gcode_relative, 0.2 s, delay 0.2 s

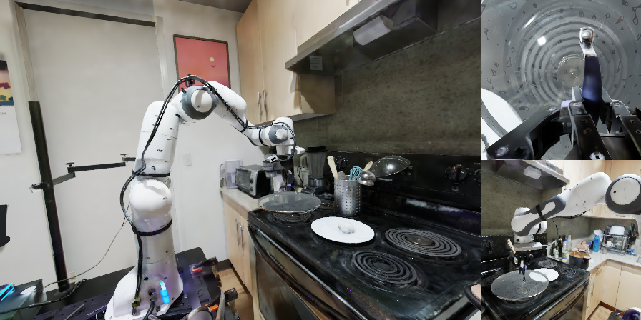R 622 89 148, 1 0 -100, 37 93 0, 19. Camera 12 -668 395, 43 90 -9, 90 -43 -7

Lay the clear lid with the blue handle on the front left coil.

G91 G1 X-0.2 Y-2.1 Z-19.9 A0.0 B0.0 C0.0 S0.2
